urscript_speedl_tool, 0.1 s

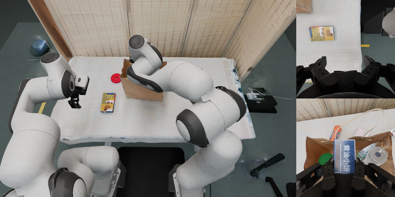R -35 798 711, 4 90 43, 99 3 -14, 38. L -357 795 456, 1 100 2, -5 2 -100, 85. Camera 1114, 0 86 50, 100 0 0

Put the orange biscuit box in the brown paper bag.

speedl(in_tool([-0.067, 0.000, 0.150, 0.00, 0.00, 0.00]), a=5) # right
rq_move(255) # right
speedl(in_tool([0.000, 0.000, 0.000, 0.00, 0.00, 0.00]), a=5) # left
rq_move(0) # left
